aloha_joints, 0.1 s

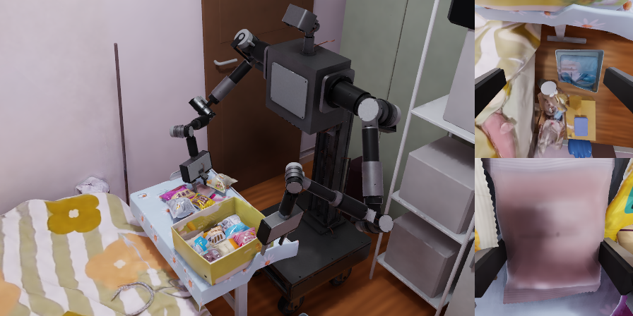R joints 135 -78 -130 -80 46 104 -68, 435 -154 19, -5 17 -98, 95 31 0, 58. L joints -116 -57 112 -114 -53 110 47, 494 441 188, 9 -19 -98, -99 -9 -7, 76. Camera 1212 1303 1316, -46 -69 -56, -83 56 0
[-2.027, -0.987, 1.948, -1.981, -0.917, 1.916, 0.815, 0.93, 2.350, -1.354, -2.263, -1.390, 0.807, 1.822, -1.193, 0.70]

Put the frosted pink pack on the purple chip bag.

[-2.027, -0.994, 1.951, -1.982, -0.916, 1.914, 0.811, 0.92, 2.354, -1.354, -2.257, -1.400, 0.809, 1.837, -1.189, 0.68]
